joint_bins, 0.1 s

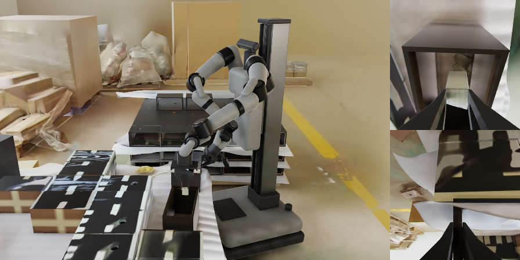R joints -68 -18 -132 -102 -31 77 -64, 258 50 39, 56 -23 -80, 38 93 0, 9. L joints -61 56 -62 -58 -17 -30 -65, 468 434 158, 2 3 -100, -92 39 0, 23. Camera 852 1648 851, -31 -89 -34, -94 33 0

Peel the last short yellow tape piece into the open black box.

128 128 128 128 128 128 128 0 133 124 130 132 124 128 132 55
